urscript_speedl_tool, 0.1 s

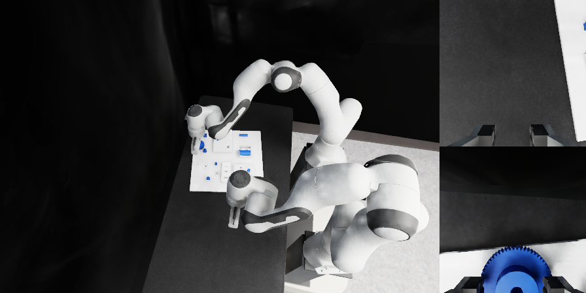R -121 1265 803, -2 100 0, 12 1 99, 47. L 69 1098 378, 0 100 0, 18 0 98, 27. Camera 1298, 0 85 53, 100 0 0

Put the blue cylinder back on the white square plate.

speedl(in_tool([-0.023, -0.014, -0.121, 0.01, -0.01, -0.02]), a=5) # right
rq_move(98) # right
speedl(in_tool([0.000, 0.000, 0.000, 0.00, 0.00, 0.00]), a=5) # left
rq_move(167) # left
